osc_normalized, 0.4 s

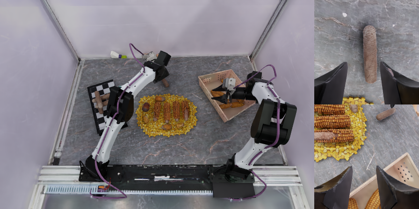R 362 -245 148, 28 91 -30, 93 -19 30, 37. L 541 25 59, 62 7 -78, 43 -86 27, 47. Camera -153 0 959, 49 4 -87, 1 -100 -4

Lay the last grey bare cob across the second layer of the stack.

[0.000, 0.000, 0.000, 0.000, 0.000, 0.000, 0.09, 0.027, -0.054, -0.019, -0.009, -0.020, 0.004, -0.14]
